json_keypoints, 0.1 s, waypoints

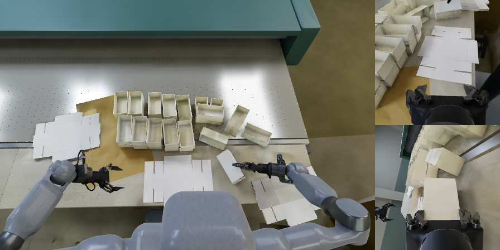R 405 -275 60, 25 89 -37, 18 -42 -89, 74. L 321 289 136, 13 -66 -74, -98 -20 1, 88. Camera 21 2 1242, 47 -3 -88, -2 -100 2
{"right": {"points": [375.4, -382.2, 104.0, 397.2, -255.3, 101.2, 413.6, -294.4, 17.8]}, "left": {"points": [305.4, 367.9, 224.5, 267.6, 278.2, 135.9, 373.6, 299.3, 135.3]}}

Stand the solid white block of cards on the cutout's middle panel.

{"right": {"points": [375.7, -382.2, 104.6, 396.3, -252.0, 108.5, 416.2, -298.1, 11.3]}, "left": {"points": [305.3, 367.6, 224.5, 267.1, 277.7, 135.9, 374.3, 299.3, 135.2]}}
